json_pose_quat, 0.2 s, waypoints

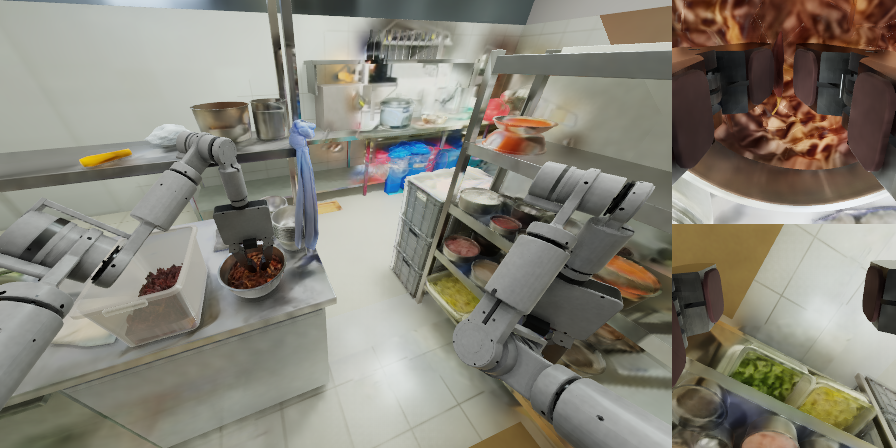R 360 -452 60, 1 -1 -100, 66 75 0, 101. L 653 292 63, 9 3 -100, -28 96 0, 25. Base. Camera 54 -1 683, 82 1 -58, 0 -100 -1
{"right": {"position": [0.360, -0.452, 0.060], "rotation": [0.005, 0.356, 0.935, -0.004], "gripper": 0.101}, "left": {"position": [0.653, 0.292, 0.063], "rotation": [0.044, -0.140, 0.989, 0.008], "gripper": 0.025}, "base": [0.000, 0.000, 0.000]}

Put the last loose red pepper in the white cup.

{"right": {"rotation": [0.005, 0.356, 0.934, -0.004]}, "left": {"position": [0.653, 0.292, 0.060], "gripper": 0.016}}
